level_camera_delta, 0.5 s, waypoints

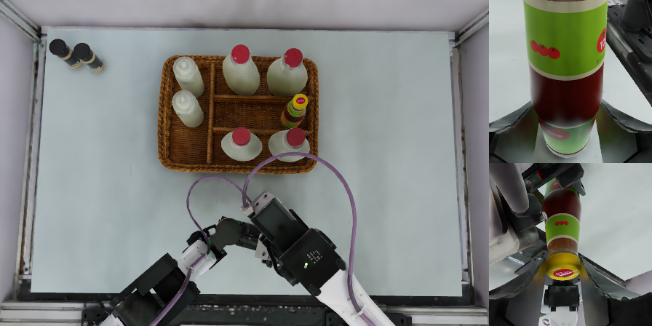R 117 819 -98, 0 100 2, 72 -1 69, 32. L 125 948 -106, 96 3 -26, -26 -3 -97, 53. Camera 1008, 0 99 11, 100 0 0

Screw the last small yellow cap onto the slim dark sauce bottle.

R504502498496616500496 L500501499499500501483
